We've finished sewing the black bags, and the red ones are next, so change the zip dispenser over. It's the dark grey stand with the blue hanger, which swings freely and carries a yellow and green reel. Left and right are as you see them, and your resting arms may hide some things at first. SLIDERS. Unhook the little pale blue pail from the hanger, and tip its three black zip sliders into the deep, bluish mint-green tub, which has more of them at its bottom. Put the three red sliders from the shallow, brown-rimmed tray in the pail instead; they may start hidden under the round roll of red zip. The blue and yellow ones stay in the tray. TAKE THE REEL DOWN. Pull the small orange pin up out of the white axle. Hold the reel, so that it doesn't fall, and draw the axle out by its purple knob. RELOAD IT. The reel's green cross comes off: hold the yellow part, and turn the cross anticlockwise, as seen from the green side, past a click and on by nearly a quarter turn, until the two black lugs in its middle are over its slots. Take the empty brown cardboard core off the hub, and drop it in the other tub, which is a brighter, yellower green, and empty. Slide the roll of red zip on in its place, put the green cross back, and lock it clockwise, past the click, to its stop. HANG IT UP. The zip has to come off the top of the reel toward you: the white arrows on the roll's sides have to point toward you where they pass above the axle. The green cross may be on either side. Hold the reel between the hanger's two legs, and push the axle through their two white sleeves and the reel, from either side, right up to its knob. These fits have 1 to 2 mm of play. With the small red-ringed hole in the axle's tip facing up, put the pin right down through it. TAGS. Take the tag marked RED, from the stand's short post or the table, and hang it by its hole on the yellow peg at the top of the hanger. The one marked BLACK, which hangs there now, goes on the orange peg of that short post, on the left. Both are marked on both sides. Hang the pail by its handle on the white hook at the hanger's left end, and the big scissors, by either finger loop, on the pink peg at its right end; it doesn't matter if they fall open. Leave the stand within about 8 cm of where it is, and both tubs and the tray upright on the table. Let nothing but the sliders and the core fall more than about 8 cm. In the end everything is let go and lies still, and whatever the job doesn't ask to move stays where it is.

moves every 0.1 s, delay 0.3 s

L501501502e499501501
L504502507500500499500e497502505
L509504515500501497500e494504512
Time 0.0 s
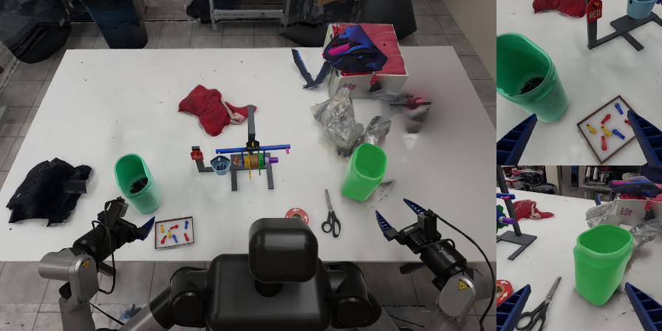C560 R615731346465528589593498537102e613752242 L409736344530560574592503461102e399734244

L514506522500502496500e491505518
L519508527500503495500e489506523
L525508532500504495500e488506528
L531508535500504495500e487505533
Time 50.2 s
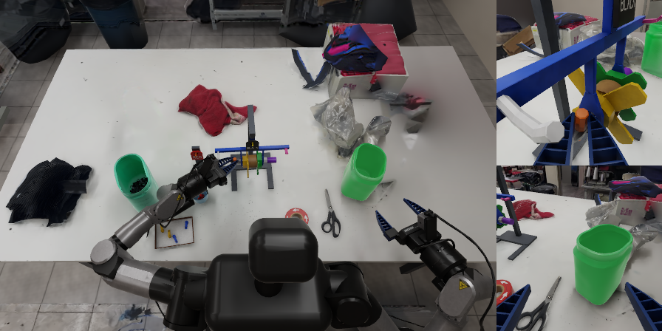C560 R615731346465528589593498537102e613752242 L487751404578514561562501421013e394738307

L501477499
L495477490
L488480481
L485485479
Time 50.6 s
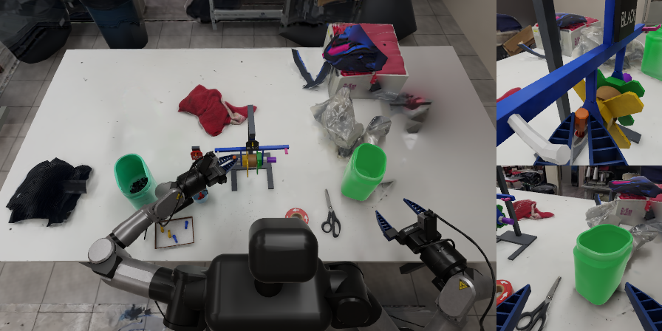C560 R615731346465528589593498537102e613752242 L487746404578515561562500421013e393735307

L487487480
L493493489
L497498496
L500500499
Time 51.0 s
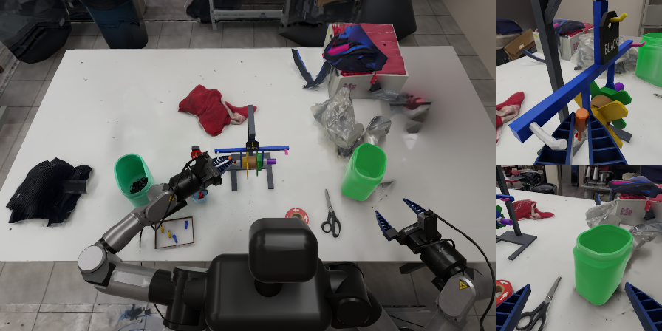C560 R615731346465528589593498537102e613752242 L483738397578515561561501421013e390729301

hold
hold
hold
hold
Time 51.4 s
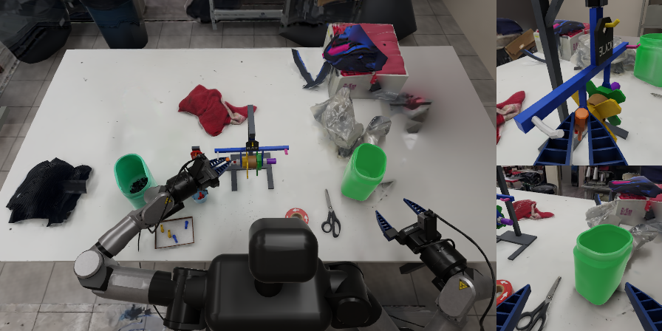C560 R615731346465528589593498537102e613752242 L482737395578515561562501421013e389728298

L501502500500501501490e500500501
L502508500499503503490e501500505
L503517501497505506490e503499509
L505524500496507509490e504497514
L505528498495510512490e506495517
L504529495495513513490e507493519
L503527493496514513490e508491520
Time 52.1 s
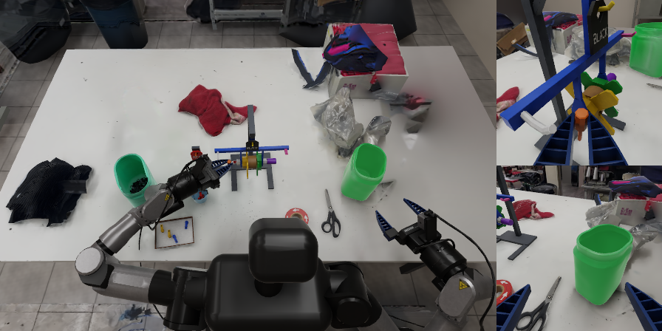C560 R615731346465528589593498537102e613752242 L483742395580522556557503418013e390727301

L500526490496515514490e509489520
L497521488496516514490e510487520
L494515488497516512490e510485518
L491510489497515510490e509484516
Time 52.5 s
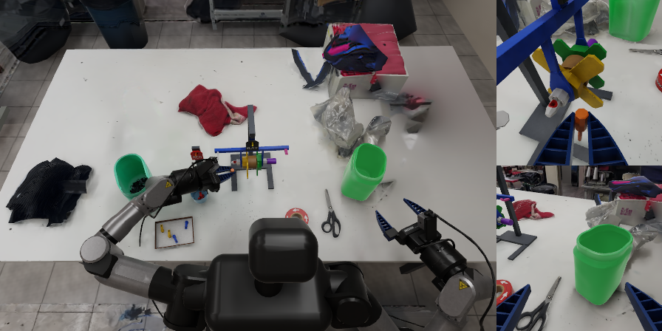C560 R615731346465528589593498537102e613752242 L484755392583541538539506408013e392724308

L489507490498513509490e509485513
L490502492499510507490e507487509
L491500493499508505490e505490507
L494499496499505503490e504494504
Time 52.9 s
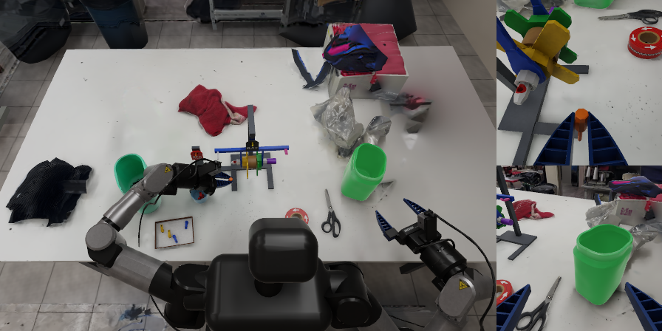C560 R615731346465528589593498537102e613752242 L481761386581556517516506402013e396719315

L498500499e502498502
hold
hold
hold
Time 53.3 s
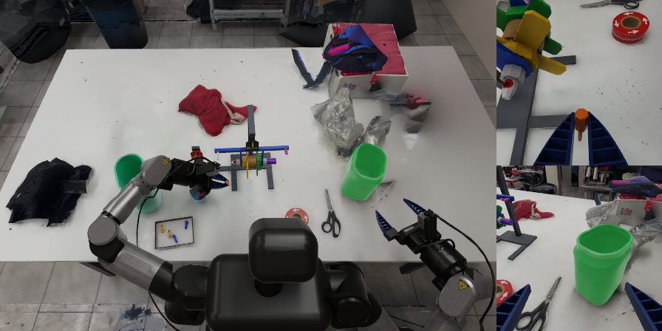C560 R615731346465528589593498537102e613752242 L478761383579561508506505400013e398715317

hold
L503503498499501502490e502499502
L510512490498505506490e506498509
L518523480496509512490e513496517
L521532472495513519490e520492524
L518535470497515525490e527485528
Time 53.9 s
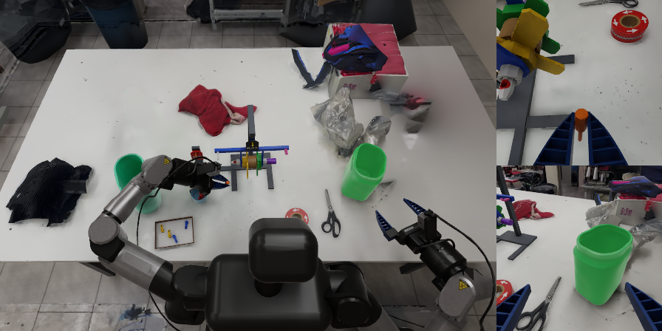C560 R615731346465528589593498537102e613752242 L479763383577563506505504400013e399714319

L508536473501516530490e532479528
L495533480505515533490e536474525
L483525491508512534490e537470520
L476515502511509533490e537469514
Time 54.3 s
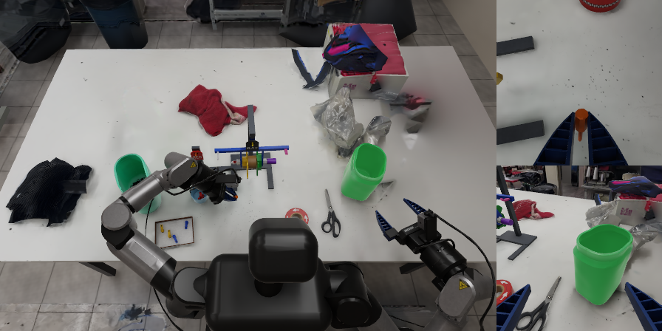C560 R615731346465528589593498537102e613752242 L486776372555583490488497401013e407710328

L473506510513507529490e534471509
L476499512511505523490e526476504
L484497509507503514490e516485501
L494498504503501505490e506493500
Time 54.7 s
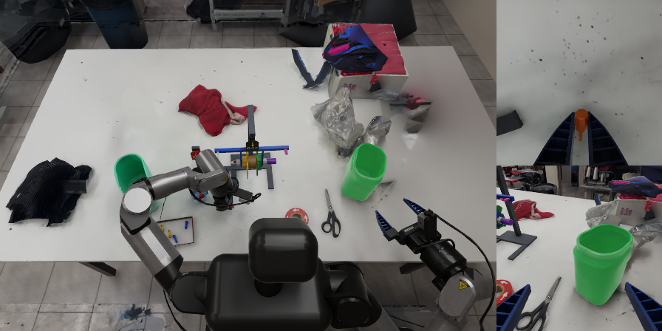C560 R615731346465528589593498537102e613752242 L479786370510599495475498403013e421700336

L498500501
hold
hold
hold
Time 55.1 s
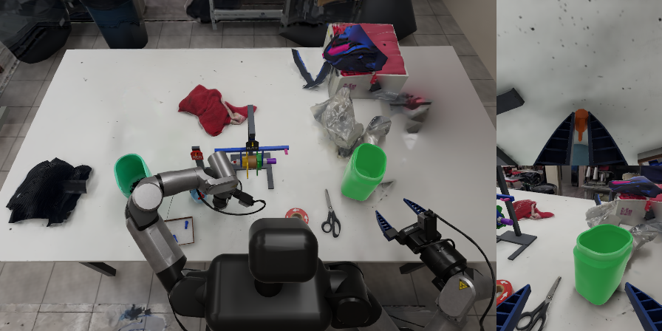C560 R615731346465528589593498537102e613752242 L473785373493600503472501404013e427694337

L500503500501500500490
L500505500
L499510499501501502490
L499514499e500514507
L499511498e498514506
L500508499499501501490
